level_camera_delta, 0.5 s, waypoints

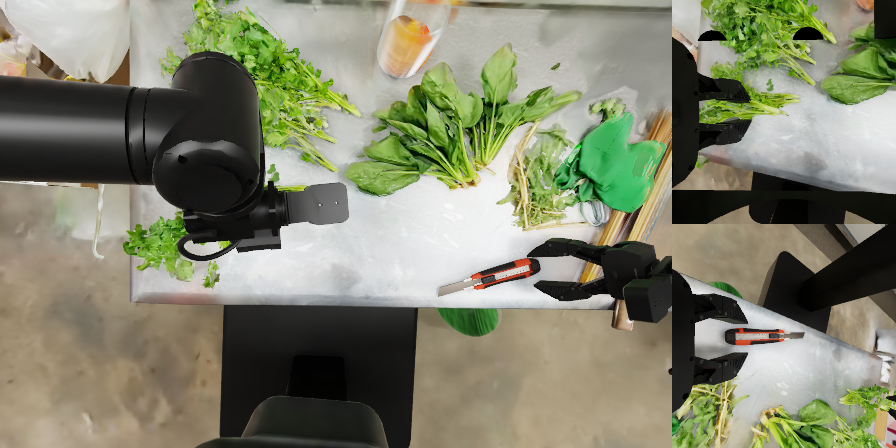R 396 700 -116, -52 84 -13, -25 -1 97, 53. L -111 625 -13, -14 99 1, 7 2 -100, 30. Camera 749, 2 100 -4, 100 -2 0

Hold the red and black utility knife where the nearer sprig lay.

R494523497500499499499 L479484573505526503497
